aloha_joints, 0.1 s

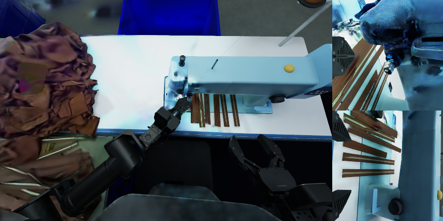R joints 57 -81 44 -141 -15 -29 -71, 167 -243 76, 86 7 -51, 8 -100 0, 89. L joints 21 30 -38 -123 7 13 10, 318 -45 18, 75 -57 -33, -61 -80 0, 0. Camera 147 27 522, 23 4 -97, 3 -100 -4
[0.372, 0.524, -0.671, -2.153, 0.126, 0.233, 0.171, 0.00, 0.988, -1.415, 0.775, -2.465, -0.266, -0.505, -1.247, 0.83]

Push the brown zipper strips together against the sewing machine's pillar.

[0.355, 0.494, -0.698, -2.138, 0.108, 0.257, 0.179, 0.00, 0.988, -1.415, 0.775, -2.465, -0.266, -0.505, -1.247, 0.84]
